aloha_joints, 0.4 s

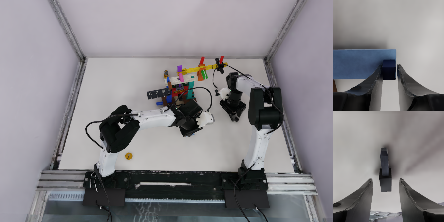R joints 3 120 81 -57 4 -32, 331 -316 20, -9 -7 -99, 58 -81 1, 38. L joints -57 114 77 -26 11 18, 226 -74 53, 10 -49 -87, -97 -22 2, 18. Camera -185 27 990, 49 1 -87, 1 -100 -1
[-0.992, 1.985, 1.344, -0.459, 0.191, 0.308, 0.21, 0.053, 2.098, 1.421, -0.997, 0.065, -0.552, 0.43]

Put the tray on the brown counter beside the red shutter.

[-0.961, 2.008, 1.374, -0.473, 0.192, 0.343, 0.00, 0.053, 2.098, 1.421, -0.997, 0.065, -0.552, 0.43]
